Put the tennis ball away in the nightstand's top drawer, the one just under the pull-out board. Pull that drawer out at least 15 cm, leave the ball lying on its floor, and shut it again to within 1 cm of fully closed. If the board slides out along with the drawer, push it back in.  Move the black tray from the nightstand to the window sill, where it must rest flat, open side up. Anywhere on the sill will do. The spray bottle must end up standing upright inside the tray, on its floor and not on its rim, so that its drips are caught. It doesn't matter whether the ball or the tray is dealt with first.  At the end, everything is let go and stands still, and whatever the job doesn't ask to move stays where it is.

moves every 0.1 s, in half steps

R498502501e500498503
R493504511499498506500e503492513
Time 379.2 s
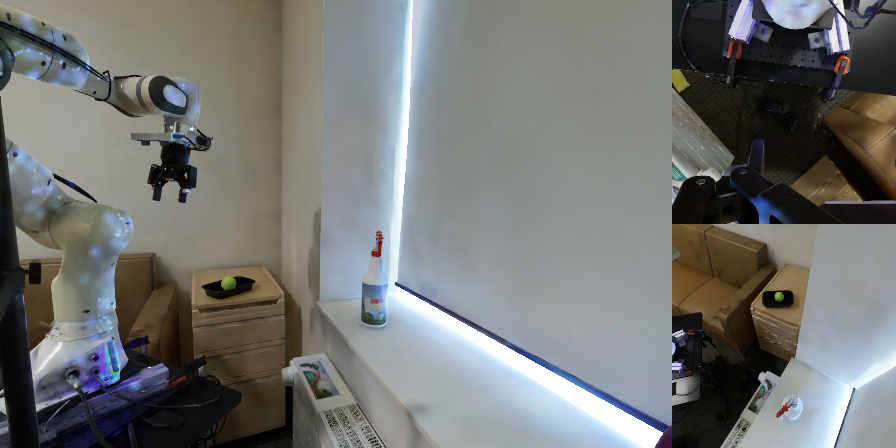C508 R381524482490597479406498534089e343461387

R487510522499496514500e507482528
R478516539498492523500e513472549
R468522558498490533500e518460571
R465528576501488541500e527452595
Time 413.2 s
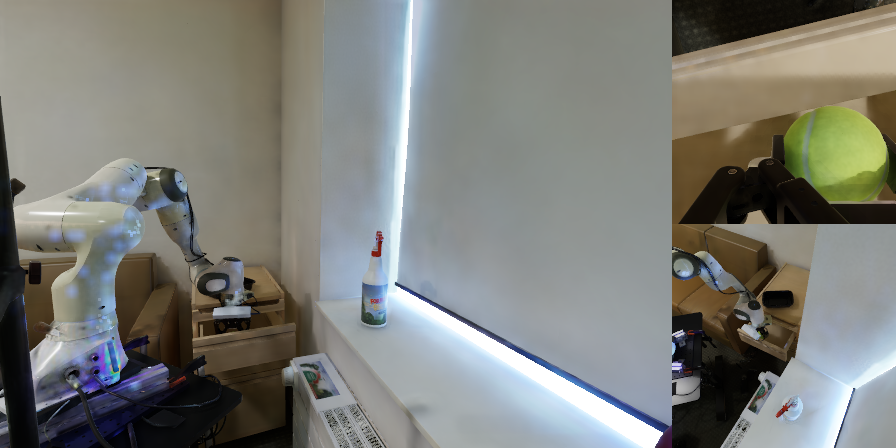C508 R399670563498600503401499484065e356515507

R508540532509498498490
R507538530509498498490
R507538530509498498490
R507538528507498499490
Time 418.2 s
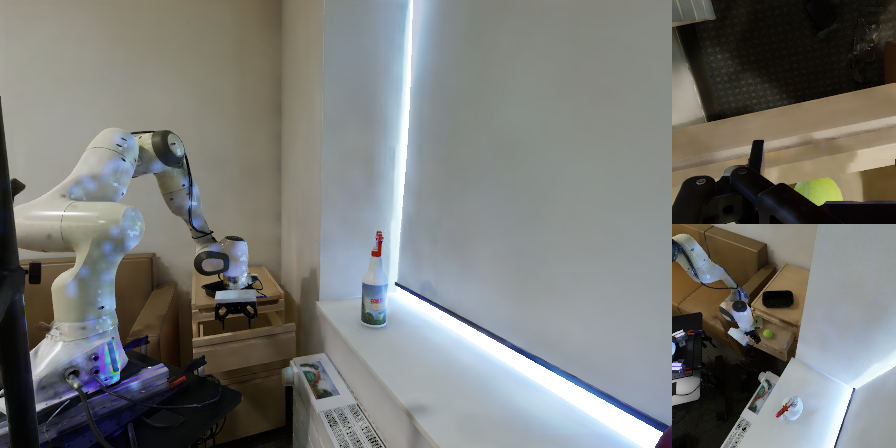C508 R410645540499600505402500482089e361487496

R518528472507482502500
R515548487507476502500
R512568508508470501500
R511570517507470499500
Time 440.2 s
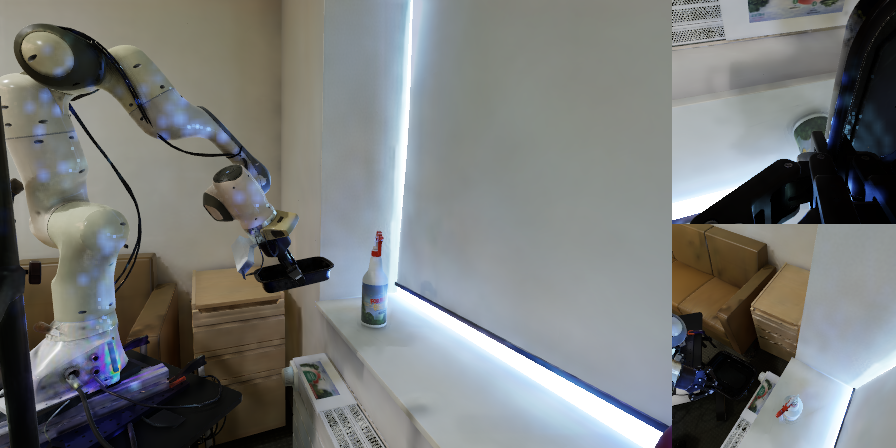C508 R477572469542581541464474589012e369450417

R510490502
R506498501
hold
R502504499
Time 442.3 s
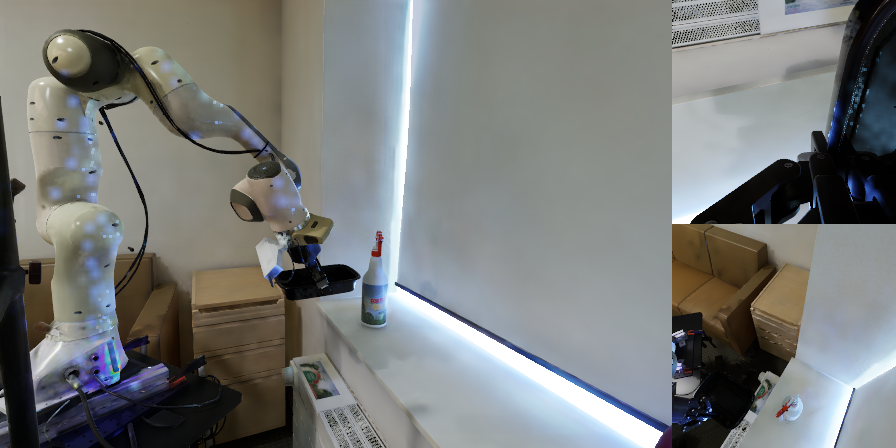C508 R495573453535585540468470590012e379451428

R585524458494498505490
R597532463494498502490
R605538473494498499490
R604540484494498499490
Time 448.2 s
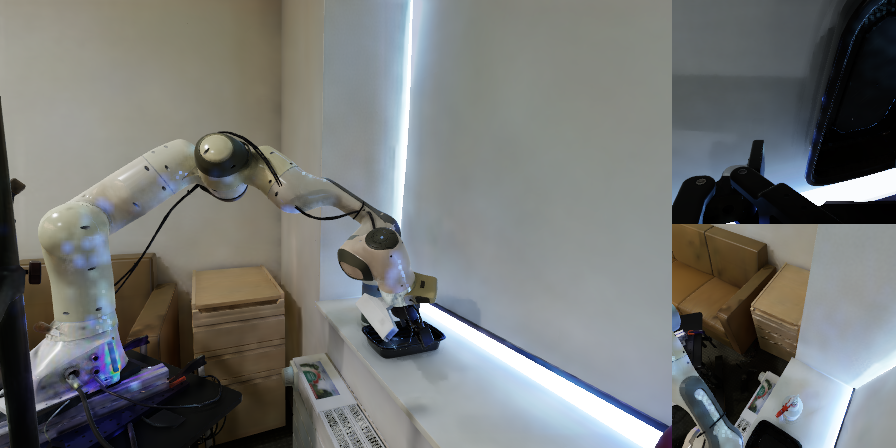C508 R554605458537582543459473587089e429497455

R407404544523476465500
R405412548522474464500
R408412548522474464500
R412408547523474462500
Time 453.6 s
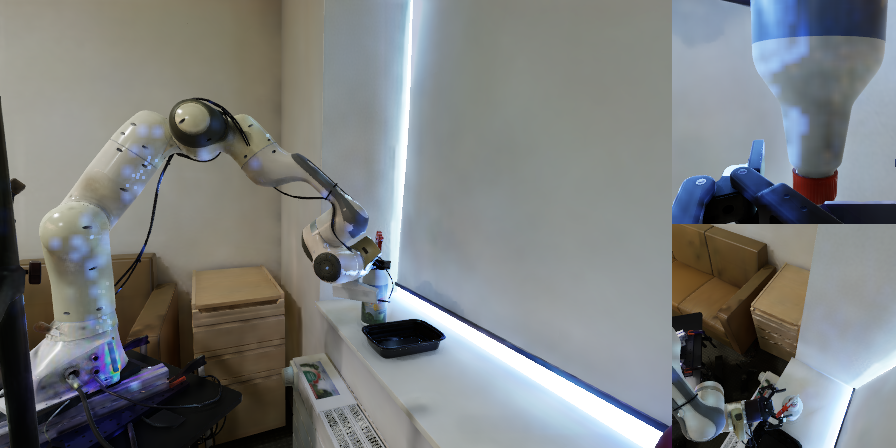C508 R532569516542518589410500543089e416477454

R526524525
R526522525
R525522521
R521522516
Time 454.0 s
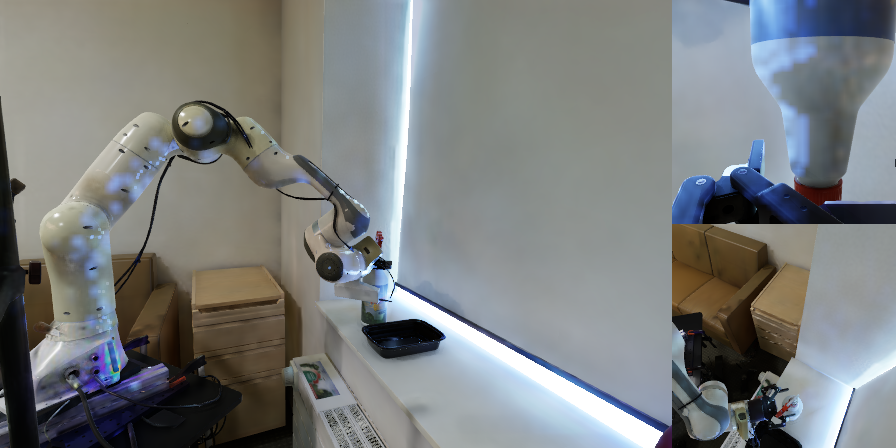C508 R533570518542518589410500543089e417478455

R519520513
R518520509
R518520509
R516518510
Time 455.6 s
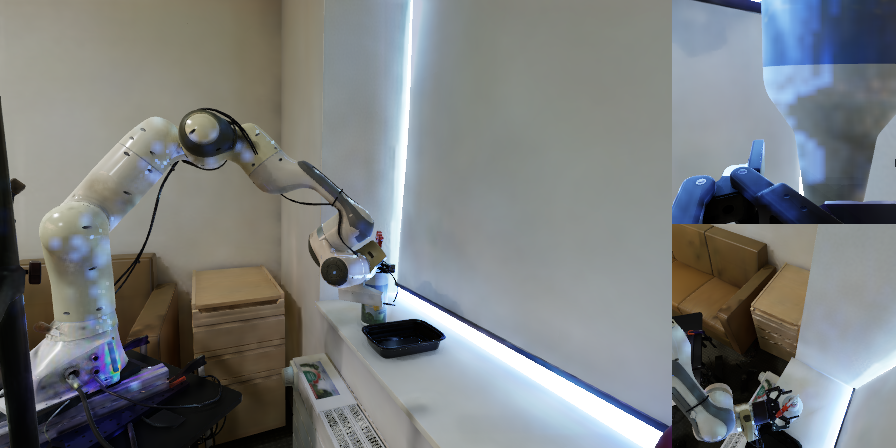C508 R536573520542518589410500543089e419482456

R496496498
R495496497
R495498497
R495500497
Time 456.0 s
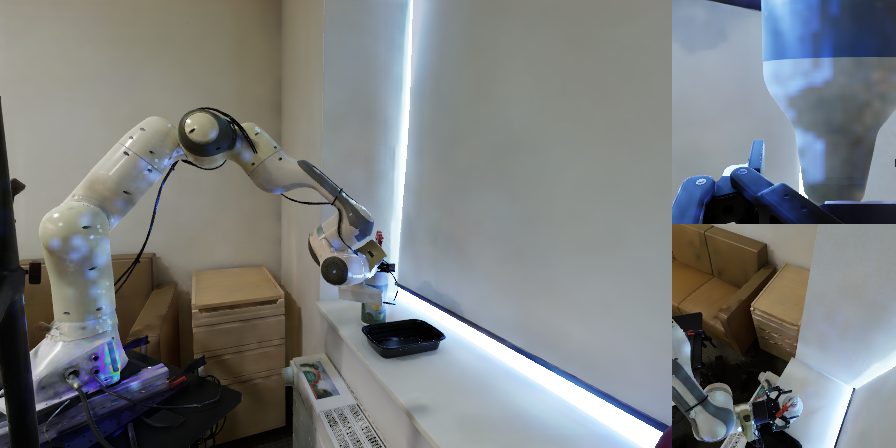C508 R536572520542518589410500543089e419482456

R495500497
R496500498
hold
hold
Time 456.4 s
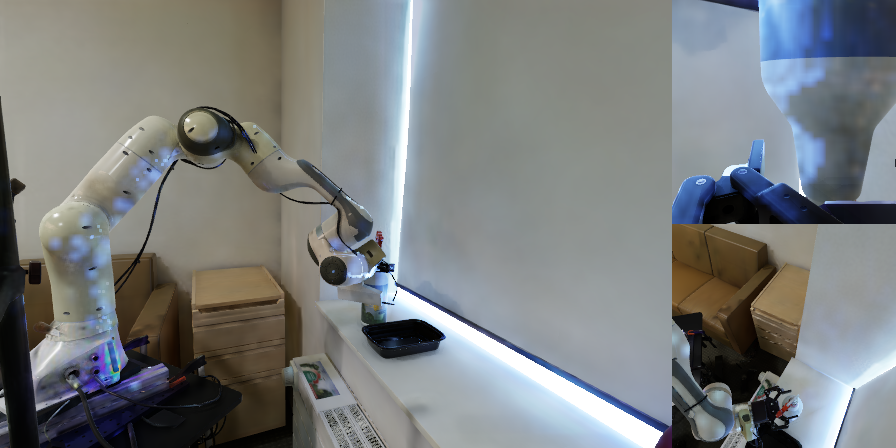C508 R535572519542518589410499543089e419481456

hold
hold
R498502501502498499460
R498502501502498499460
R498502501502498499460
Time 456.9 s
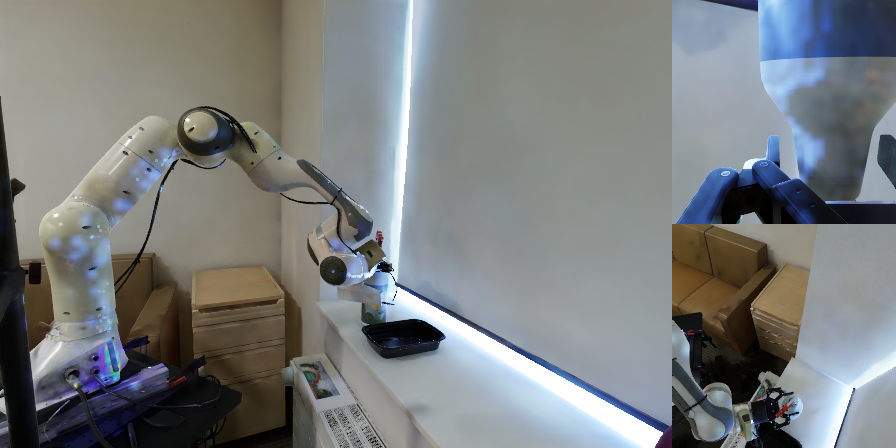C508 R535572519542518589410499543062e419481456

R498502501500498497460
R500502500500498497460
R500502500500500500460
R501502502500500500460
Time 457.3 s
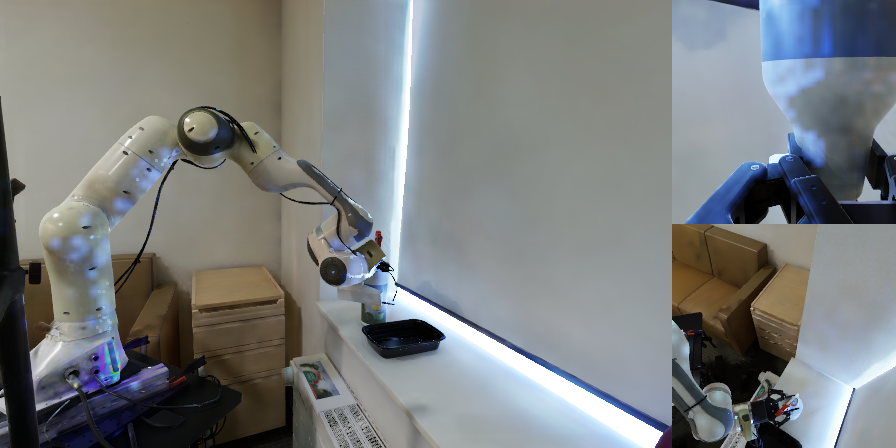C508 R535572519542517589410500543044e419481455

R501502502500500500460
R501502502500500500460
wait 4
R501466494
R497430487
R496396480
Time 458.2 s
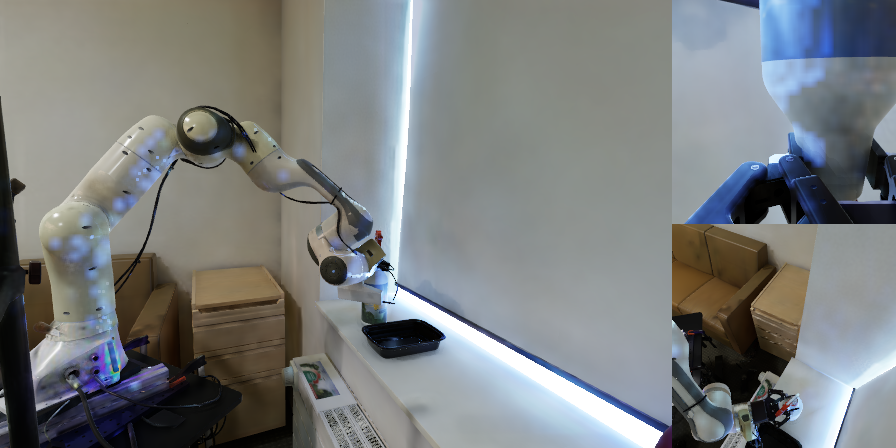C508 R535570519542517589409500542044e418480455

R494364474
R501364457500504503490
R508378444500508503490
R522416430499514506490
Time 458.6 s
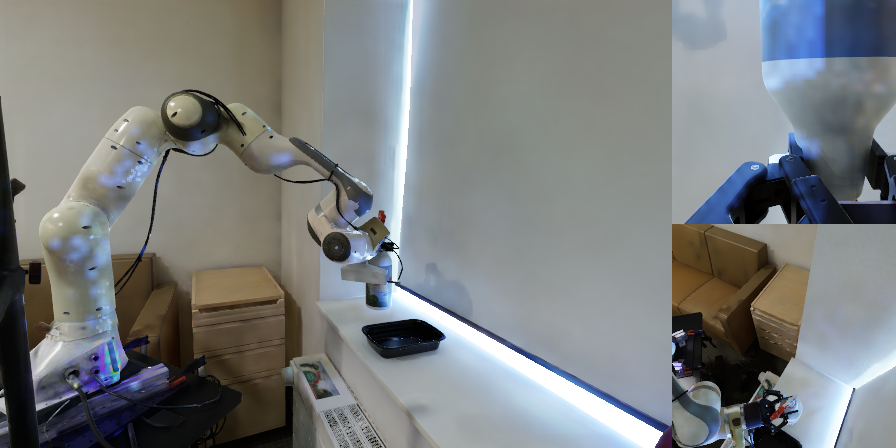C508 R537554513543516589410502543044e413473451

R533448421499516506490
R538472421499516506490
R546482420499516506490
R551484418501516504490
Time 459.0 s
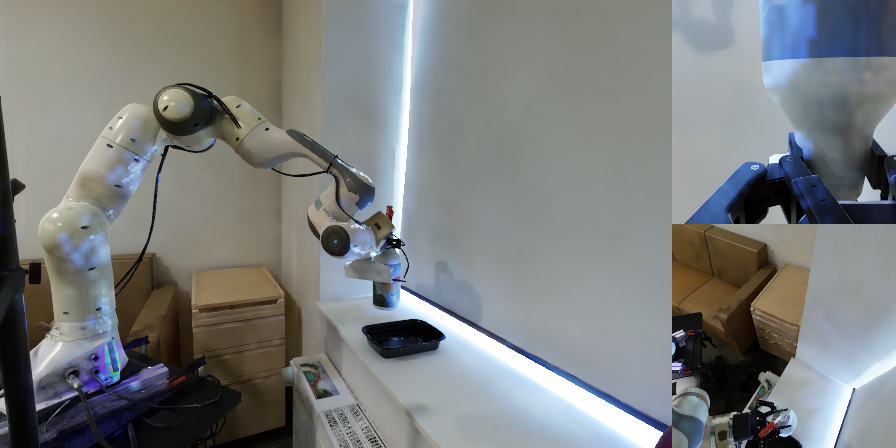C508 R542551501549517585413502550044e412472448

R559484417501518504490
R566490419501518504490
R570498421503518503490
R568500435503516503490
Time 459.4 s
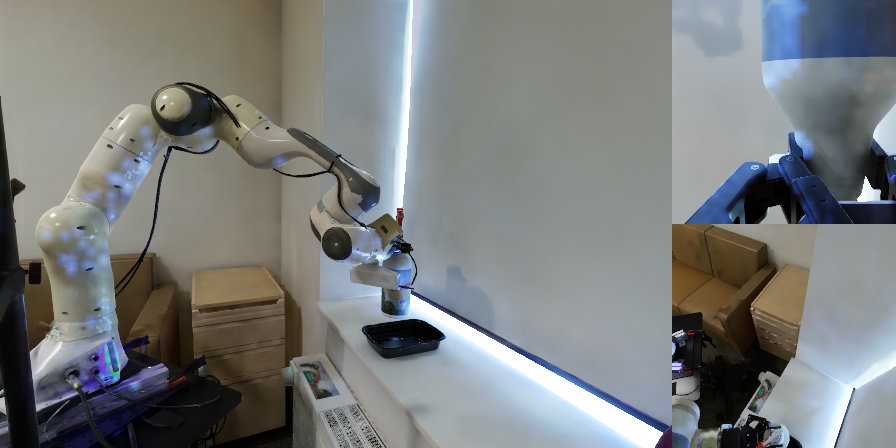C508 R548552489555518582417501556044e415473446

R560524450504514502490
R553544466504512502490
R543552477504508502490
R534552487504506499490
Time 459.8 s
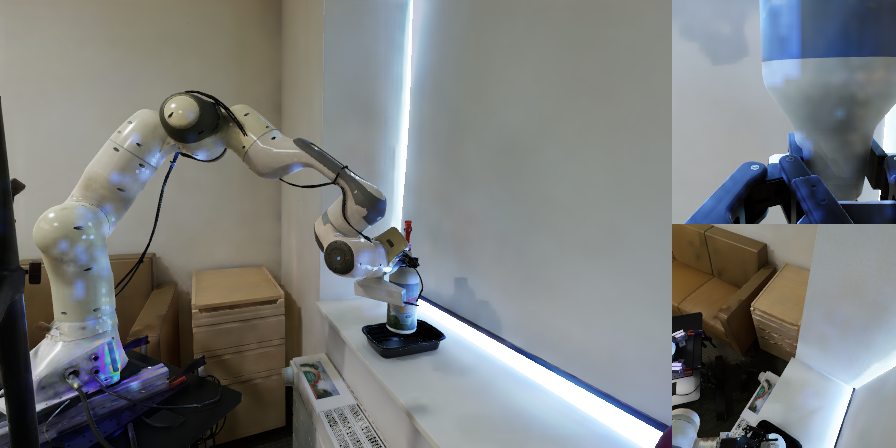C508 R552561483558520579420499559044e419477446

R528540493505504496490
R525526495503504495490
R523508496505502493490
R519498497506502495490
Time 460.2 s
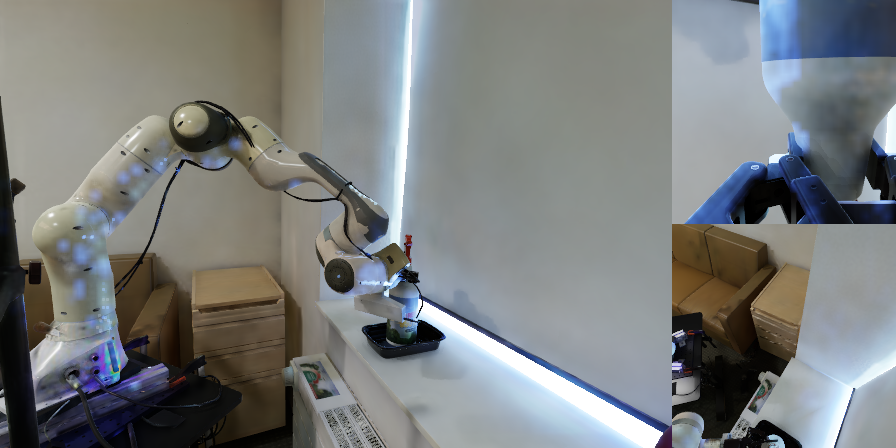C508 R552570482558521579420499559044e422482447

R516492497506504495490
R515490496506504495490
R516486497506504495490
R512488498505504496490
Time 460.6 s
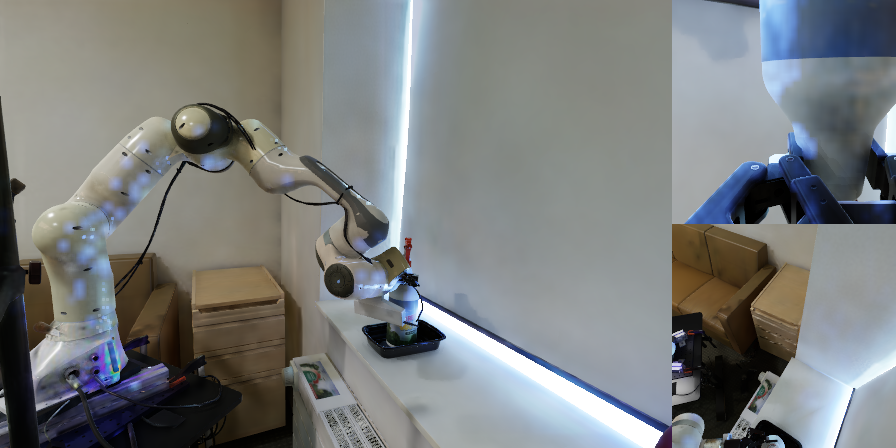C508 R552571481558520579420499559044e423483447

R509494498505504496490
R506498498505504496490
R505502496505504496490
R505502496
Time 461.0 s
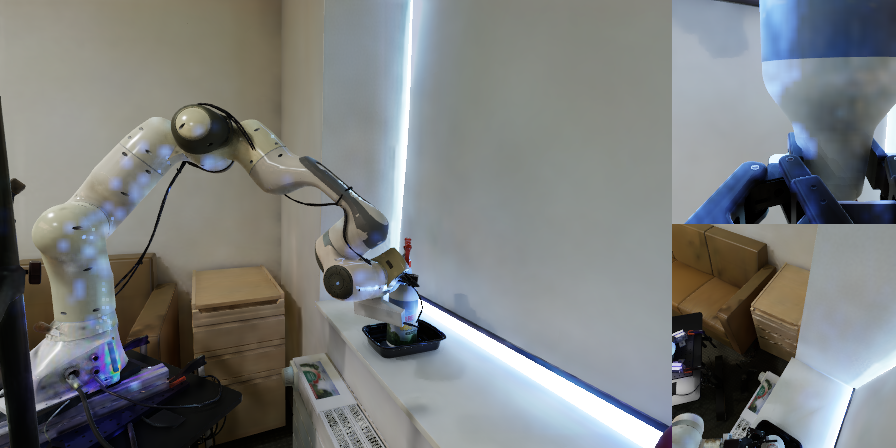C508 R552571481558519579420499560044e423483447

R506502498
R507502499
R507502499
R507502499
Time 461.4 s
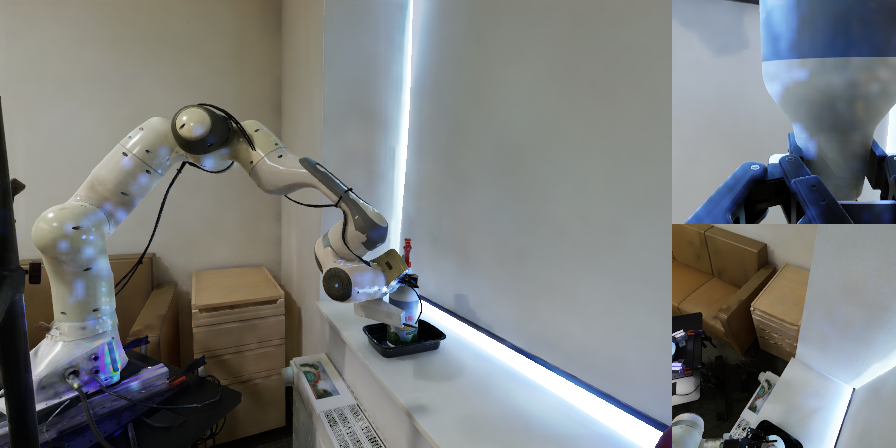C508 R552571481559518579420499560044e423483447

R504502499
R504500499
hold
hold
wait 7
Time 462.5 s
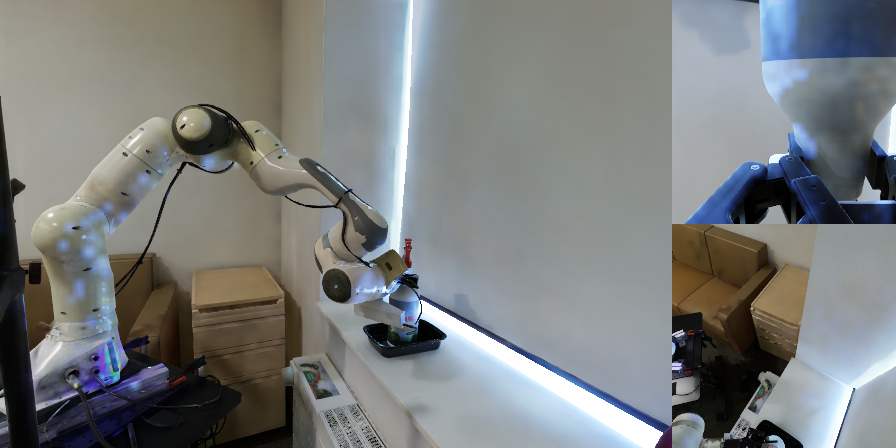C508 R553571481560517578421499561044e423483447

R502500499499500498540
R502502499499500498540
R502502499497500500540
R500500500498500501537
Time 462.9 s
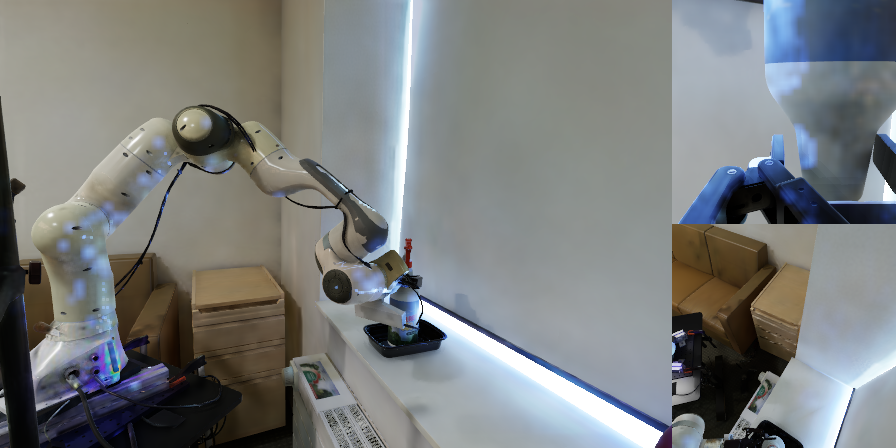C508 R553572481560517578421501561072e424483447

R500498503501500502524
R498496501501500502511
hold
hold
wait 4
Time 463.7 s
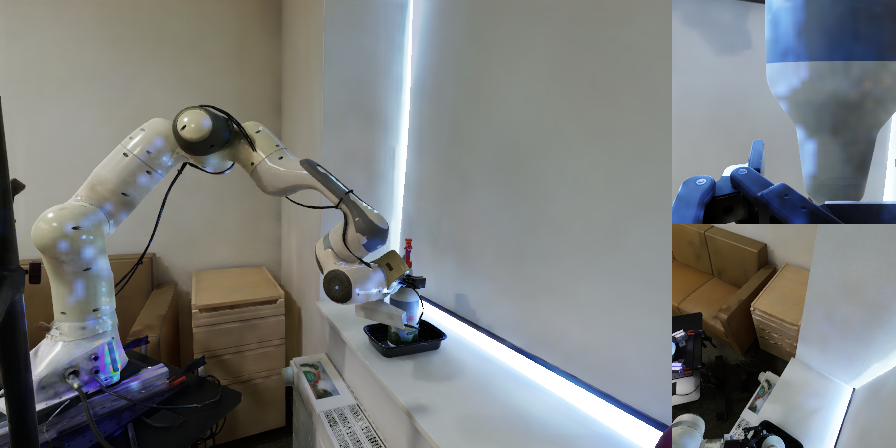C508 R553571481560517578421500561089e424483447

hold
R479492478
R462488454
R458486449
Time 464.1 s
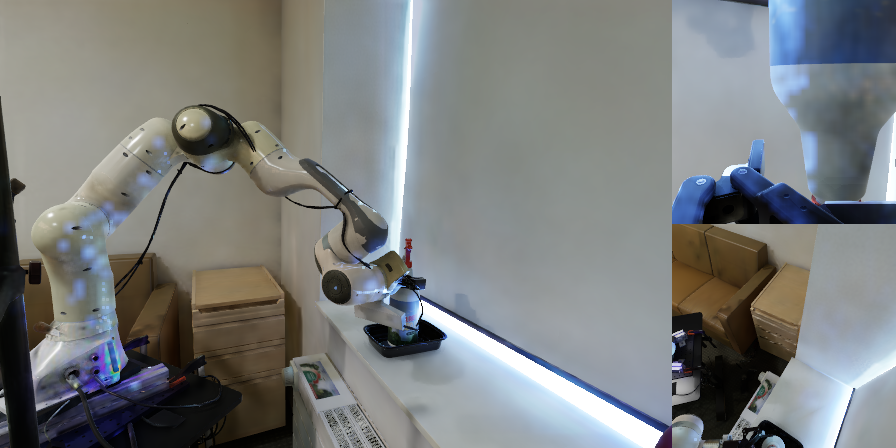C508 R553572478561517578421500562089e423483446

R444480440
R436478442
R434478446499494498500
R442482462499494498500
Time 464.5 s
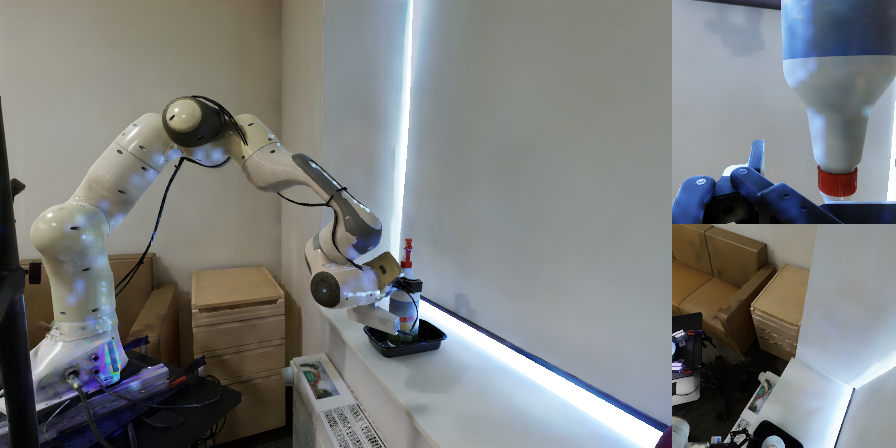C508 R548570470562517577422498563089e421479443

R447484471497494497500
R451486476497494497500
R452488477496494498500
R455488477497494497500
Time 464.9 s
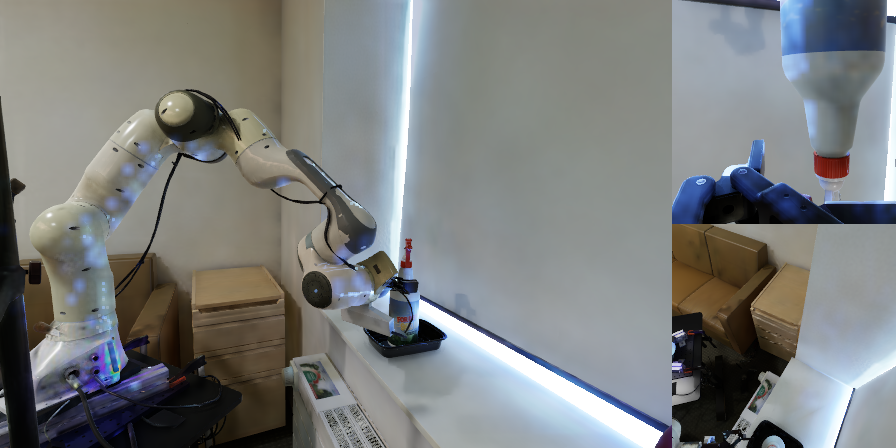C508 R544569466562517577422498563089e420477442

R458488481497494497500
R459488482497492497500
R460488484497492497500
R462488482497494497500
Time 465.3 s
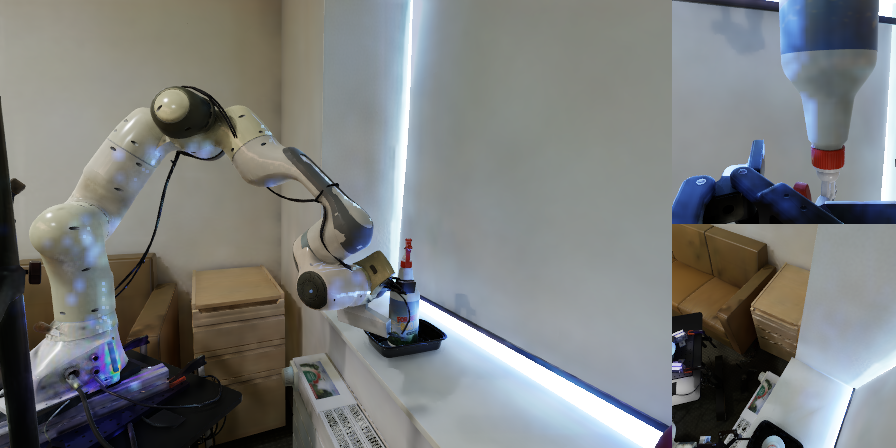C508 R542568463561517577422498563089e419475441

R463488484497494497500
R465490490497494497500
R469490494497494497500
R472492497497494497500
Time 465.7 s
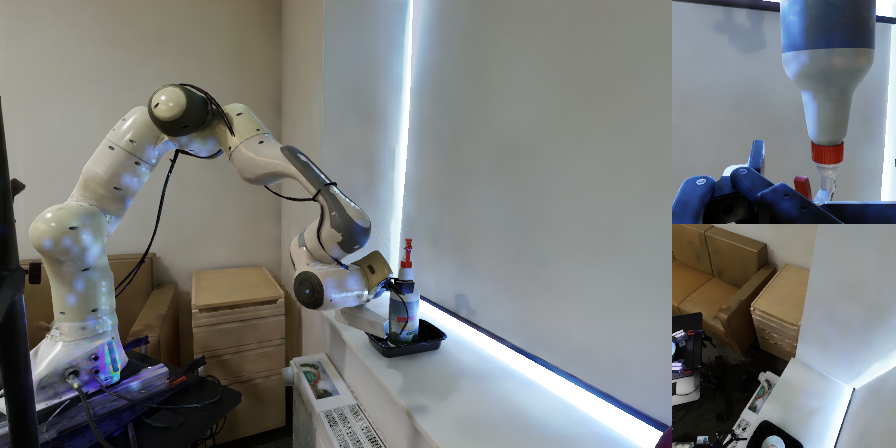C508 R541568462562517577422497563089e418474440

R473492499496492495500
R473492499496492495500
R475492498497494497500
R479492497
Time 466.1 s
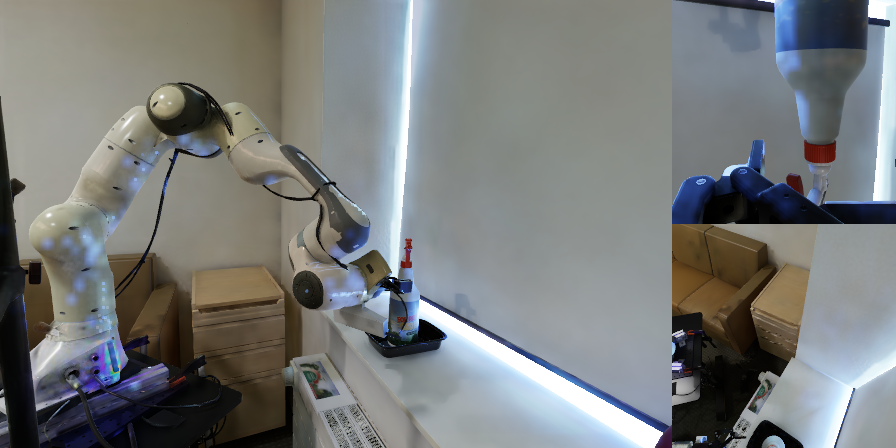C508 R539568462560518578421499561089e417474440

R485492497
R492496499
hold
hold
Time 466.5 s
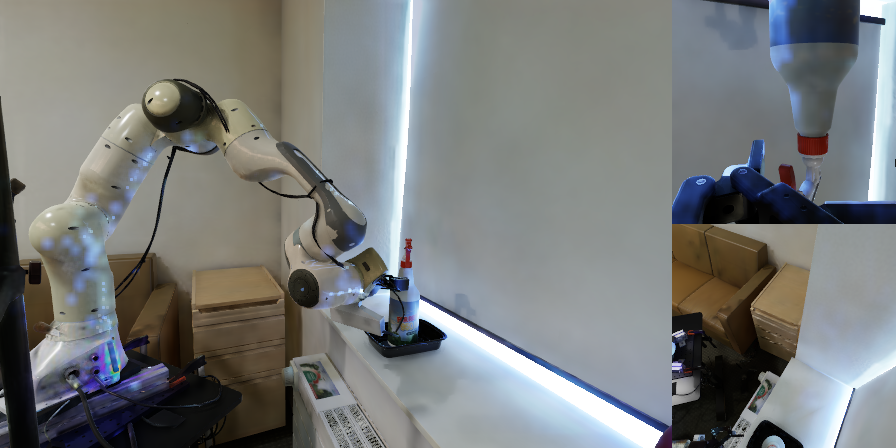C508 R537566461560517578421499561089e416472439

R503504500
R503504500
R503504500
R503504500
R504504502
R503504500
R503504500
R504504502
R504504502
R503504500
R503504500
R504504502
R504502502
R504500502
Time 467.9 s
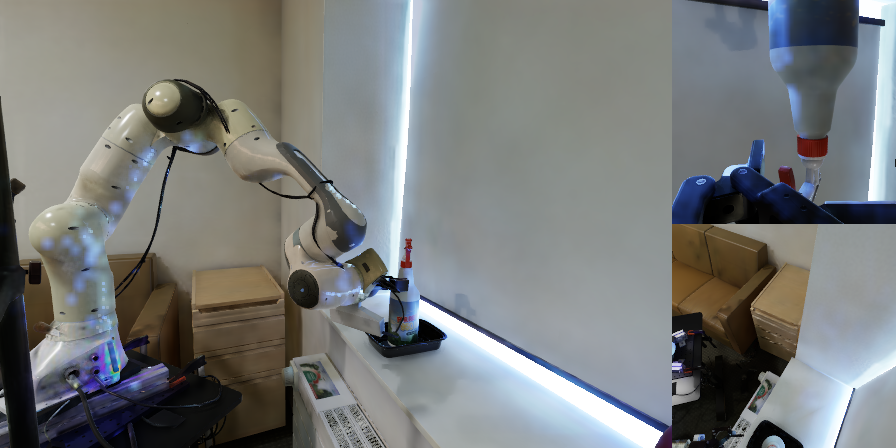C508 R537567461560518578421499561089e416472439

R504500502
R504498502
hold
hold
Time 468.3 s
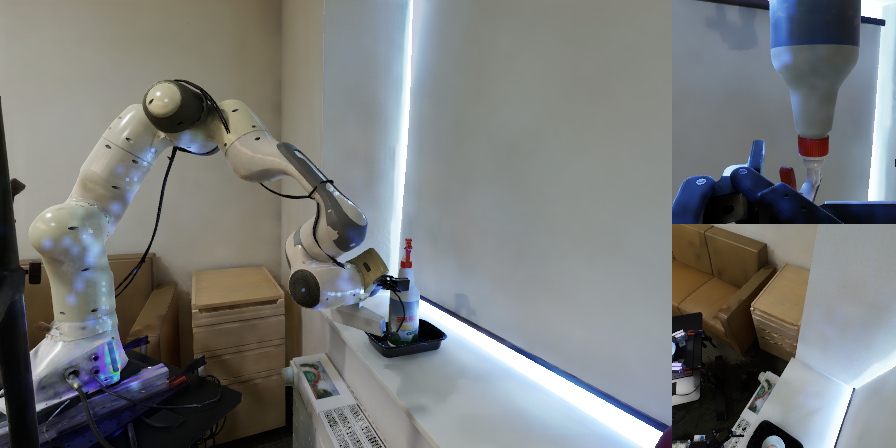C508 R538567461560518578421500561089e416473439

done
